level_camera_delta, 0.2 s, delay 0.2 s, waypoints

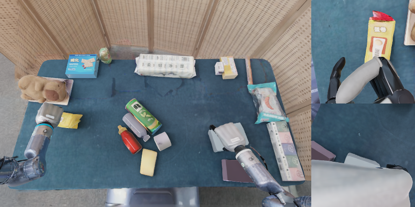R 274 740 120, -21 97 -13, -51 0 86, 88, tips -33 81 128, -50 156 132, -43 84 83, -61 79 76, -73 80 61. L -454 721 189, -27 95 -15, 7 17 98, 84, tips 20 81 133, 32 154 141, 29 76 82, 46 81 73, 59 83 56. Camera 858, 0 93 36, 100 0 0

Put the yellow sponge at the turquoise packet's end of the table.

R386496471499461501497t500501499 L500500500500501500504t500501499i500499500
